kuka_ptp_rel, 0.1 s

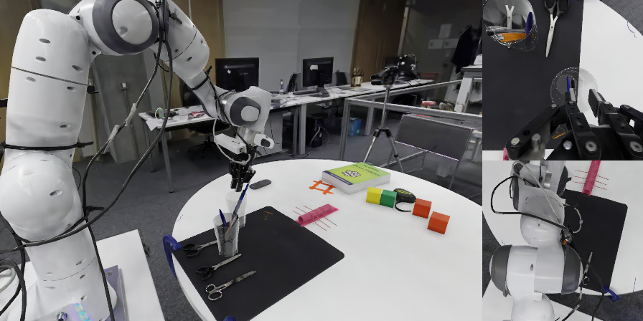R joints 8 20 10 -116 4 119 5, 494 175 149, -30 2 -95, -15 99 7, 24. Camera 132 -586 579, 42 83 -37, 89 -46 -3

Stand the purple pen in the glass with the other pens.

PTP_REL {A1 -0.07, A2 -0.47, A3 -0.03, A4 0.96, A5 0.02, A6 -1.39, A7 0.01}
GRIP(24.3)
